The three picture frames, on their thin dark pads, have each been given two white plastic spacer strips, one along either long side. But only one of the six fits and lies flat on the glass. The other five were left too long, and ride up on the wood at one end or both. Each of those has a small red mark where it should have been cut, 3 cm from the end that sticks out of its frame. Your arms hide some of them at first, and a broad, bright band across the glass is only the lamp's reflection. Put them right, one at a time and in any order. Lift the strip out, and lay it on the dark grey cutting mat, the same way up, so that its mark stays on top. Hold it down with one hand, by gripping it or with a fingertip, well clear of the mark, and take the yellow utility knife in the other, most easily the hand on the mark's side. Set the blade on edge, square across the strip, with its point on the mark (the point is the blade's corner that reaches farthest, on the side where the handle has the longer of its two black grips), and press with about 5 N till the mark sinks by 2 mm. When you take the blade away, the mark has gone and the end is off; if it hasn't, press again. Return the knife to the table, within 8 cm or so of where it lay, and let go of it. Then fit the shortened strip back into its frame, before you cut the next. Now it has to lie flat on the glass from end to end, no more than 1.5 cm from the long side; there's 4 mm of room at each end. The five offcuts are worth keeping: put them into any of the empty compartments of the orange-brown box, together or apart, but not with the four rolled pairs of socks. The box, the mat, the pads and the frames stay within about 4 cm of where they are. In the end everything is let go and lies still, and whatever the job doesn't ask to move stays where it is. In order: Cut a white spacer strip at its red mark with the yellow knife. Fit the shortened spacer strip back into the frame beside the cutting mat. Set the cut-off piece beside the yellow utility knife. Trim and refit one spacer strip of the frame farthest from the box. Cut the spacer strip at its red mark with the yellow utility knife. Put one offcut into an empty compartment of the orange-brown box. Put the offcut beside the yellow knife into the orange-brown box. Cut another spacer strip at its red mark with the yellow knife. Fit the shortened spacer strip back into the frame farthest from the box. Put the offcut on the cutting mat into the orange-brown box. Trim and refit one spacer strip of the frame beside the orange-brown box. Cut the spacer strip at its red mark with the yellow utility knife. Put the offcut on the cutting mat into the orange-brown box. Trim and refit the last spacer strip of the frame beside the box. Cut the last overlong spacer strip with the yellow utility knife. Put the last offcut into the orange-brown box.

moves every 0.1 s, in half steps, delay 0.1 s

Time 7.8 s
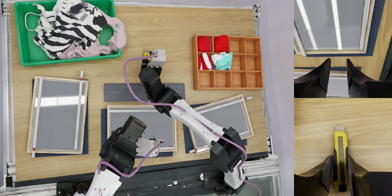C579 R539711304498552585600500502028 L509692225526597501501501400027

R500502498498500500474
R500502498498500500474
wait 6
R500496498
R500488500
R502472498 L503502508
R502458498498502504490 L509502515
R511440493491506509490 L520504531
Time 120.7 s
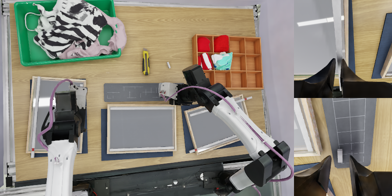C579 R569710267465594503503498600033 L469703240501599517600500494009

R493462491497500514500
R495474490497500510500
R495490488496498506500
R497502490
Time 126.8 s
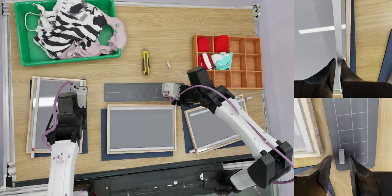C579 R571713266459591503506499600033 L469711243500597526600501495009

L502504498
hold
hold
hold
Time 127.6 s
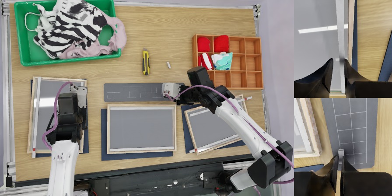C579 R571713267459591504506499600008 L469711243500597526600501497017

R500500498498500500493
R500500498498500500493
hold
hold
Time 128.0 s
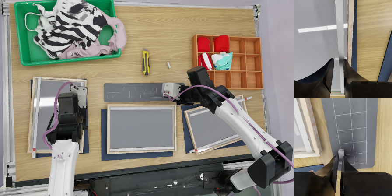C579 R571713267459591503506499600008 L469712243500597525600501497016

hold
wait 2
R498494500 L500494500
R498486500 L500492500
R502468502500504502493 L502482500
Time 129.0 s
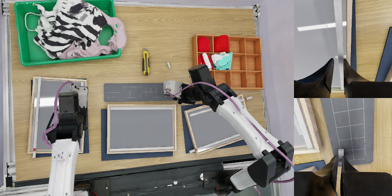C579 R573710267460592502510502599008 L470710242501597523600500496016

R570394535510570507493 L459426515498500502500
R583408540511586509493 L430434521492500501500
R589430542511596509493 L404450522484500503500
R593456542510602507493 L382476522474502504511
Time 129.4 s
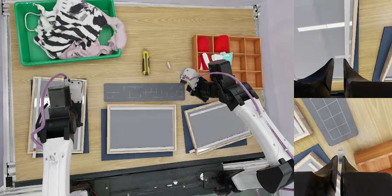C579 R584699273462591516542502591008 L465699247501597523600500497016

R593472544512604507493 L372490519468504504511
R595476551514606507493 L372494519468506504509
R596470555518606505493 L375494517472508504500
R598460561522602503493 L391500509476508504500
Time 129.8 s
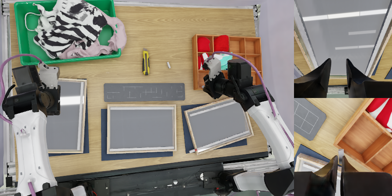C579 R599698277474591531580503560008 L446699255501599511600499499026

R598454561524596502493 L406506500478508504500
R591452554522580502493 L430510491484506503500
R581450552522566502493 L447512488488506503500
R561448546522546500493 L465508486492504503500
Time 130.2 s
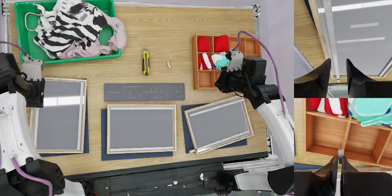C579 R614698283490591541598502520008 L434702258501600502600499498027

R543450543520530499493 L473504488496504506500
R522460532516516499493 L478498493498502506500
R512468525514508497493 L478496493498502506500
R507476519512506497493 L478496493498500506500
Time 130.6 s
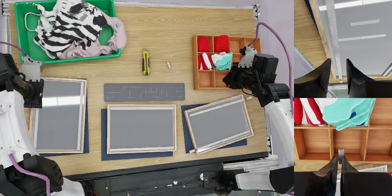C579 R620694287496589546600502505008 L433703257502600500600498496027

R505480514510504497493 L478496493498500506500
R505480514510504497493 L478496493498500506500
R505480514510504497493 L478496493498500506500
R503486516510502497493 L480496495
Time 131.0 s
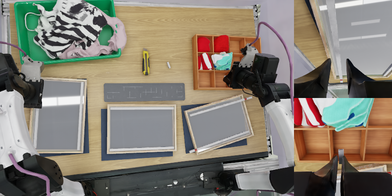C579 R620694287497589546600501504009 L432703257502600500600498496027

R501494516510502499493 L486496495
R499516516510500499493 L494496498
R499538514506500500493
R499566510
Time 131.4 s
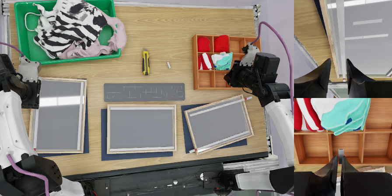C579 R621694289498587550600500503009 L430703257499600499600501496027

R497584510
R497590508
R499584508
R500558506
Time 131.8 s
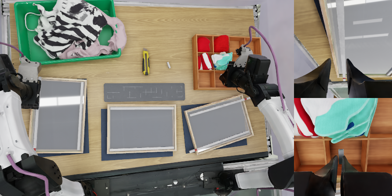C579 R621704290498587549600500503009 L430703256499600499600501496027

R499538508
R500524504504500500517
R500520500502500500517
R500522494498500500515
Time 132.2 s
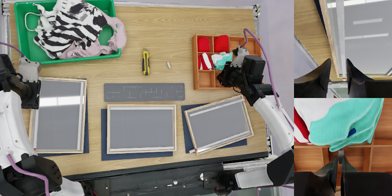C579 R621707292498586551600500503016 L430703256499600499600501496027

R501520492
R501520492
R501520490
R501518490
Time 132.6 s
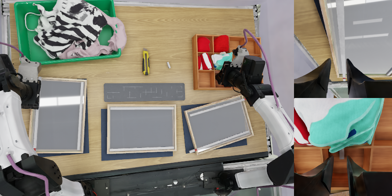C579 R621708292498586552600500503024 L430703256499600499600501496027

R501514492
R500506498
hold
hold
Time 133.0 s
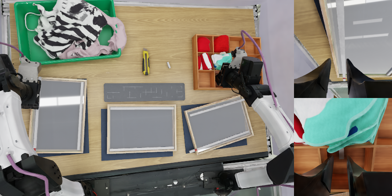C579 R621710291498587550600500503024 L430703256499600499600501496027

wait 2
R500492500
R500486498
R500468496
R500452494
R496424494
R494394496504498500500
R478372502510496501500
R464362504514492501500
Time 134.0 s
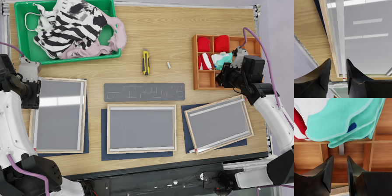C579 R621706290499588548600500503024 L430703256500600499600500496027

R433376507516488501500
R407396508516482501500
R375420513518476503508
R360432519520474503508
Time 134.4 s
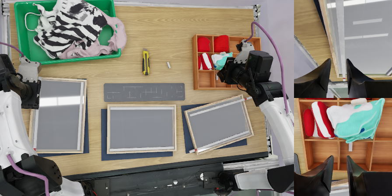C579 R613692293496584554600500508025 L430703256500600499600500496027

R354444530526472504507
R351456540528472506500
R352486548528474506500
R356508550526476508500
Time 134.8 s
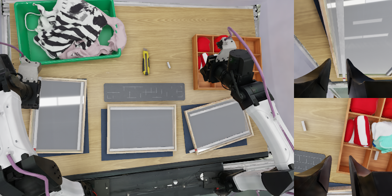C579 R591687295485579560597500523032 L430703256500600499600500496027

R368526549524480508500
R376530548524484508500
R399532545524490508500
R415534542522492507500
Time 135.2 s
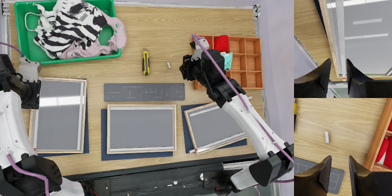C579 R573697299478576561594500534032 L430703256500600499600500496027

R439524536520496507500
R456518529516498507500
R471508518514500507500
R477502510510500505500
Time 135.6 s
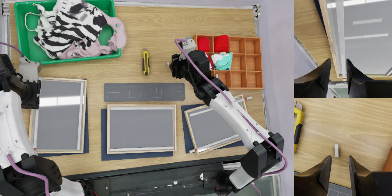C579 R566704303476572565594500535032 L430703256500600499600500496027

R480500503506498502500
R480494503506498502500
R480494501
R480494499
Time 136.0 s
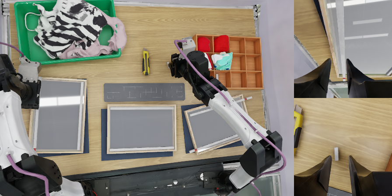C579 R565705304475570567594500535032 L430703256500600499600500496027

R482496497
R482496497
R484496497
R490498497
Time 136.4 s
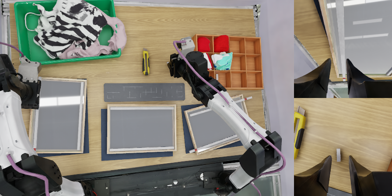C579 R564705304475569567594500535032 L430703256500600499600500496027

hold
hold
hold
hold
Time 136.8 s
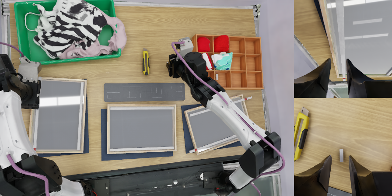C579 R563704304474569568593500536032 L430703256500600499600500496027

hold
R502510498
R502518498
R500518498
R500518500
R498518502
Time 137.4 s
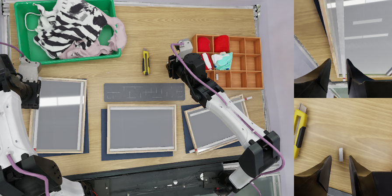C579 R563707303474569567593500536032 L430703256500600499600500496027

R498518502
R498518502
R500518502
R498518502
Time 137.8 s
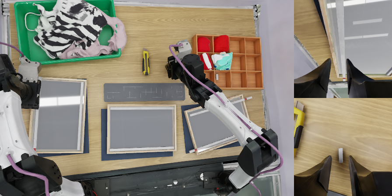C579 R563709303474569567593500536032 L430703256500600499600500496027

R498514502
R498508502
hold
hold
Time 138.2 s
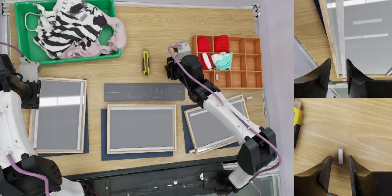C579 R563711303474569567593500536032 L430703256500600499600500496027

hold
R500500500500500500469
R500500500498500500469
R500502500498500500479
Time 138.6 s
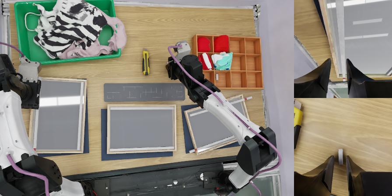C579 R563711303474569568593500536014 L430703256500600499600500496027

R500500500498500500495
R500500500500500500495
R500500500500500500495
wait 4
R500494500
R500488500
R502472500
R504456498
R514428495496504498495
R525400492496506498495
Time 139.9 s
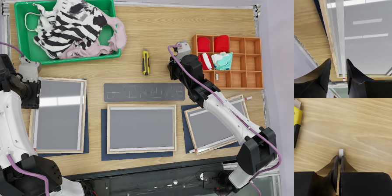C579 R563711303475570567593500536006 L430703256500600499600500496027

R547378485494512500495
R567360481492518499495
R594370470488526499495
R621390466482534497495
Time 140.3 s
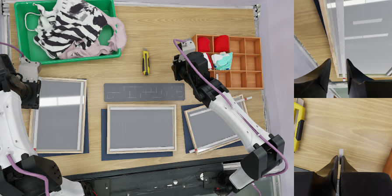C579 R566701300478574563595500533006 L430703256500600499600500496027

R642430452476538494495
R646458442472538494495
R632484443474532494495
R620504444476528496495
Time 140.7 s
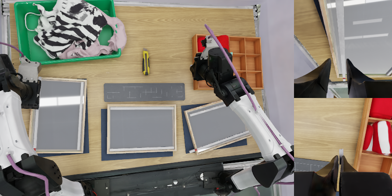C579 R585693296490581558599501516006 L430703256500600499600500496027

R593528452482520497495
R575544463486514497495
R546550477494508500495
R526546498
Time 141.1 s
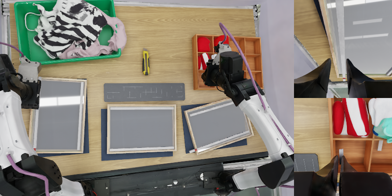C579 R599701289499588548600499505006 L430703256500600499600500496027

R511538513508502505495
R507536517508500505495
R505528514506500502495
R507526509
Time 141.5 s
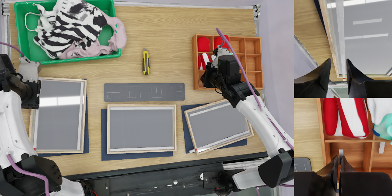C579 R600707289499587549600499504006 L430703256500600499600500496027

R508514505502500502519
R508506505502500502519
R508504501502500502517
R510504499
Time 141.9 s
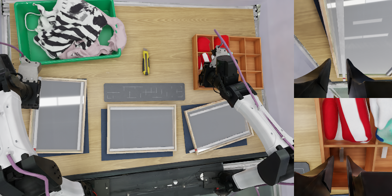C579 R600709290499587550600500504023 L430703256500600499600500496027

R510506497
R510504497
R508502499
R504498500
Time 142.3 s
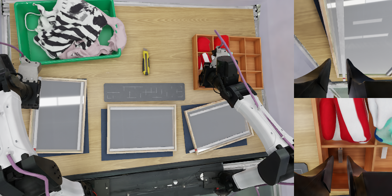C579 R601710290499587550600500503024 L430703256500600499600500496027

R500494502
R498496500
R500496500
R500496500
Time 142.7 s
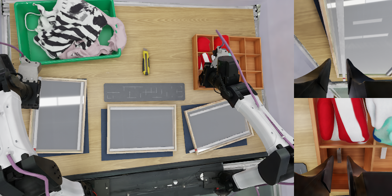C579 R601710290498587550600501503024 L430703256500600499600500496027

R500496500
R500494500
R500494500
R500494500
R500496500
R500494500
R500496500
R500496500
R500496500
R500496500
R500496500
R500496500
R500496500
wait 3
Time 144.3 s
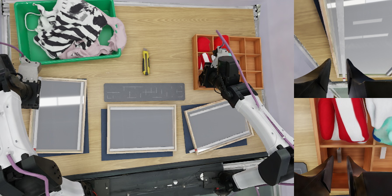C579 R601710290498586550600501504024 L430703256500600499600500496027

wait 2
R500494498
R500488498
R500470496
R500454494
R496432494
R492412497
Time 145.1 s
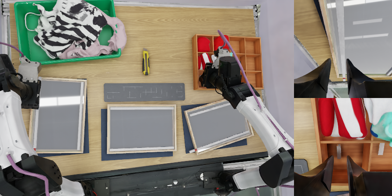C579 R601707289498587550600500504024 L430703256500600499600500496027

R476410502506500498500
R466420504506502496500
R437448506510502495500
R413468512515502493500
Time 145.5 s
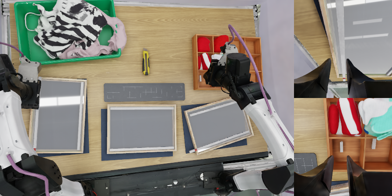C579 R599694290498584553600500504024 L430703256500600499600500496027

R390490523522504494524
R375502536528508494524
R362512553536510496518
R355522564540514499500
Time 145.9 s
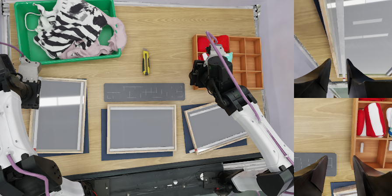C579 R583691291498579561600496508047 L430703256500600499600500496027

R351524568542514503500
R347516570546516507500
R353514570543516511500
R357516566541516513500
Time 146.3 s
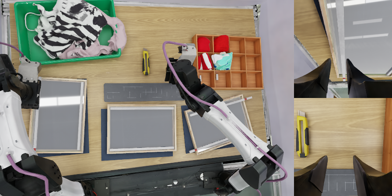C579 R560695297499568573600494507048 L430703256500600499600500496027

R382530556533516512500
R405542548525514510500
R438546532518512507500
R456544527512510505500
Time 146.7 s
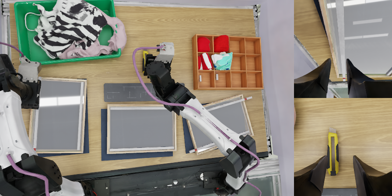C579 R542699303498557582600498504048 L430703256500600499600500496027

R475534518510510505500
R479526517508508505500
R483520511506506504500
R483520507506506504500
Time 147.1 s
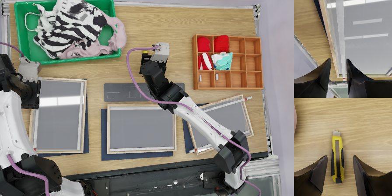C579 R540702305500555584600499501048 L430703256500600499600500496027

R484522505504506502500
R486522505504504502500
R486524503
R486526503
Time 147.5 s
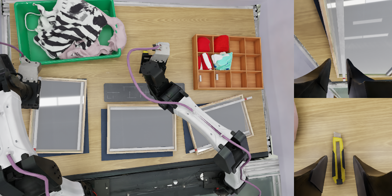C579 R539701306500554584600500501048 L430703256500600499600500496027

R488524501
R490514499
R494498502
R498486506
